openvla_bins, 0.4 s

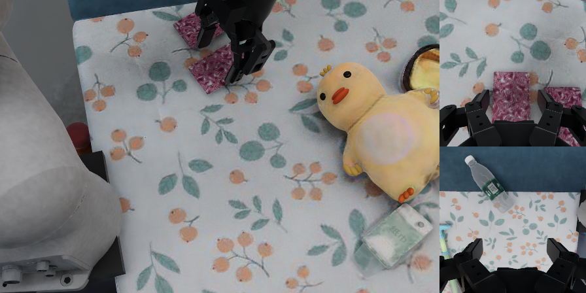R 233 363 335, 2 39 92, -98 21 -7, 85. L -1 -130 860, -31 57 76, -57 -76 33, 65. Camera 769, -1 -39 -92

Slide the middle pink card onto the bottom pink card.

128 128 128 128 128 128 255 128 132 133 128 128 128 195
